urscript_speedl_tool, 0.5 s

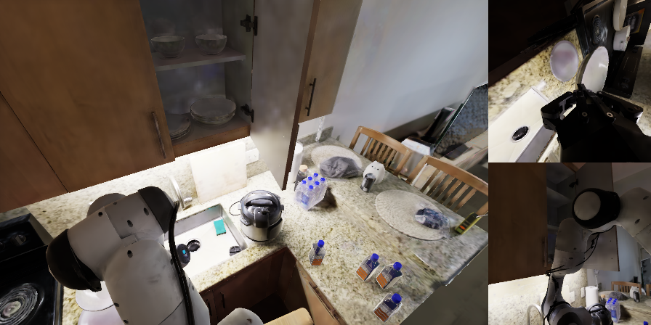R -450 974 423, -72 69 1, -69 -72 3, 5. Camera 1199, 0 62 78, 100 -1 0

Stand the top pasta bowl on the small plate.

speedl(in_tool([0.065, -0.077, 0.192, 0.01, 0.04, -0.02]), a=5)
rq_move(254)
